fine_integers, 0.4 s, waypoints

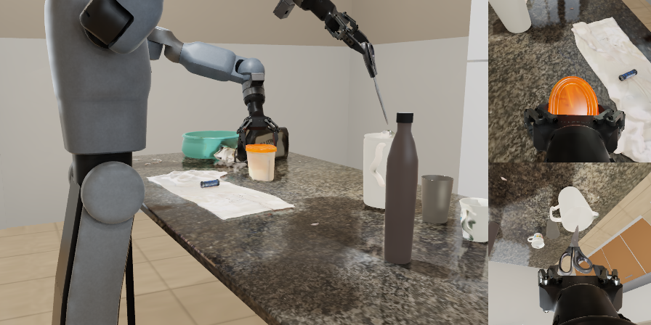R 586 -274 393, 53 -50 -68, 79 58 18, 74. L 529 159 93, -15 -52 -84, -96 27 0, 97. Camera -231 -1257 331, 44 88 -17, 90 -44 0
58583,-27441,39332,11341,20439,-2524,7373,52914,15874,9326,15997,-21142,4631,9749

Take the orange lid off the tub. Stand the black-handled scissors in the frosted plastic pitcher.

61933,-27853,31203,11348,20913,-2812,3280,52913,15878,9340,16027,-21140,4608,7880
